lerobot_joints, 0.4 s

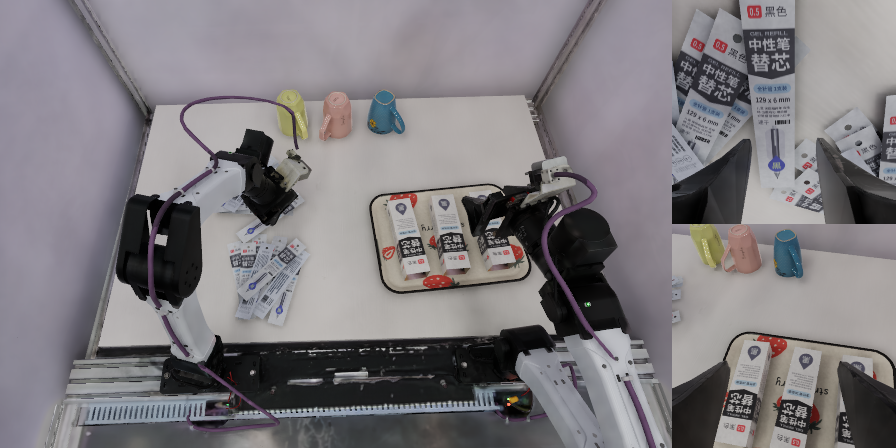R joints 6 30 36 -15 -11 4, 256 -240 281, 94 30 -16, 29 -95 -8, 83. L joints -16 107 72 -39 8 35, 361 199 52, 23 -22 -95, -78 -62 -5, 47. Camera -115 39 907, 46 0 -89, -3 -100 -1
{"right_j1.pos": 5.7, "right_j2.pos": 30.4, "right_j3.pos": 36.4, "right_j4.pos": -14.7, "right_j5.pos": -10.8, "right_j6.pos": 3.6, "right_grip.pos": 100, "left_j1.pos": -15.7, "left_j2.pos": 106.8, "left_j3.pos": 72.3, "left_j4.pos": -38.5, "left_j5.pos": 7.8, "left_j6.pos": 35.1, "left_grip.pos": 56}

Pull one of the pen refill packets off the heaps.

{"right_j1.pos": 5.7, "right_j2.pos": 30.4, "right_j3.pos": 36.4, "right_j4.pos": -14.7, "right_j5.pos": -10.8, "right_j6.pos": 3.6, "right_grip.pos": 100, "left_j1.pos": -14.3, "left_j2.pos": 107.6, "left_j3.pos": 70.1, "left_j4.pos": -35.3, "left_j5.pos": 9.3, "left_j6.pos": 37.2, "left_grip.pos": 57}
